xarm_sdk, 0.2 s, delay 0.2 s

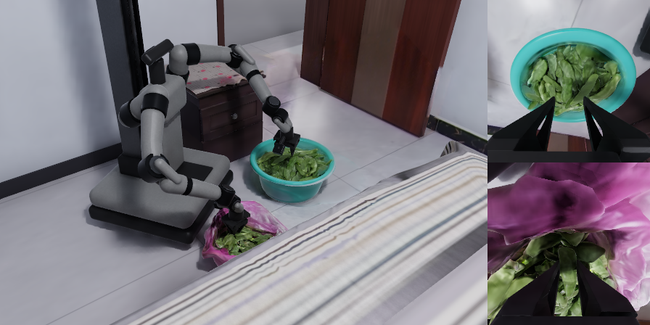R 353 -160 103, -7 5 -100, 44 90 1, 27. L 454 234 263, 2 16 -99, -99 12 0, 47. Camera 827 -1398 1346, -27 78 -56, 94 33 0
right.set_servo_cartesian([353.4, -159.8, 103.5, 179.1, -4.7, 153.7])
right.set_gripper_position(252)
left.set_servo_cartesian([453.7, 233.8, 263.3, -179.8, 9.6, -97.1])
left.set_gripper_position(446)

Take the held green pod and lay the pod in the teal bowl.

right.set_servo_cartesian([351.5, -161.9, 130.9, 179.2, -4.9, 153.7])
right.set_gripper_position(221)
left.set_servo_cartesian([449.0, 198.2, 285.1, -182.0, -2.5, -102.1])
left.set_gripper_position(460)
